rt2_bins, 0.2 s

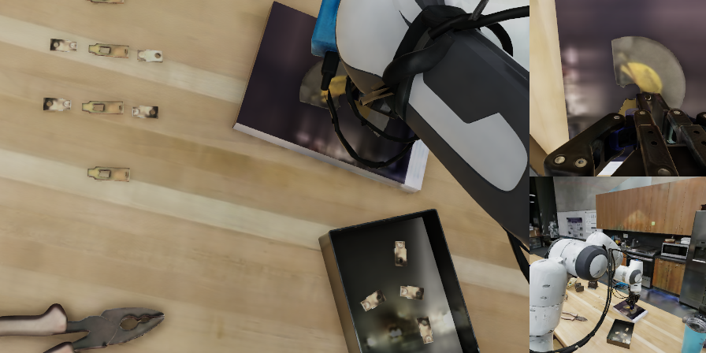R 587 -101 35, -2 4 -100, 94 -35 -3, 11. Camera 297 206 695, 27 -27 -92, -7 -96 26

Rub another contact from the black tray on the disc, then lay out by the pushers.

0 128 126 126 128 129 128 255
